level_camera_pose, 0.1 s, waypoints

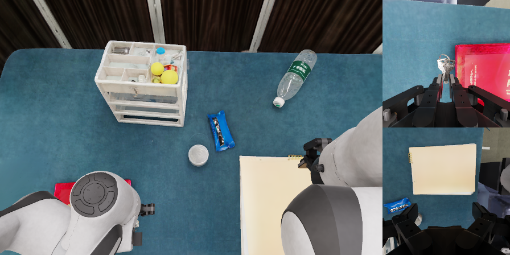R 211 537 84, -1 100 -1, 0 -1 -100, 85. L -155 768 64, -2 100 0, -100 -2 -3, 10. Camera 858, -1 93 36, 100 1 0
R553634271499600499500499400085 L461692266498600500400498497010

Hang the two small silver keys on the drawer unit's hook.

L461689265499600502403499477000
